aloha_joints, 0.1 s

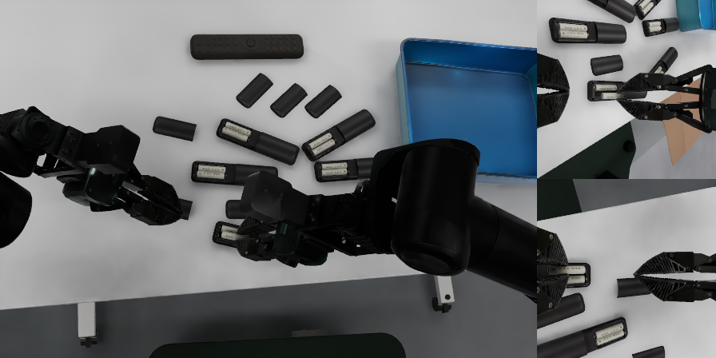R joints -43 -15 62 -110 -42 81 0, 344 126 46, 15 47 -87, 96 -29 1, 9. L joints -35 55 -49 -74 17 -17 -79, 382 227 54, -21 -70 -68, -96 28 0, 0. Camera 161 220 872, 31 -16 -94, -6 -99 14
[-0.615, 0.961, -0.854, -1.290, 0.303, -0.302, -1.383, 0.00, -0.746, -0.254, 1.082, -1.919, -0.734, 1.416, -0.007, 0.10]

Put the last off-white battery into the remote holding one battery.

[-0.615, 0.961, -0.854, -1.290, 0.303, -0.302, -1.383, 0.00, -0.751, -0.261, 1.107, -1.890, -0.719, 1.373, 0.007, 0.03]
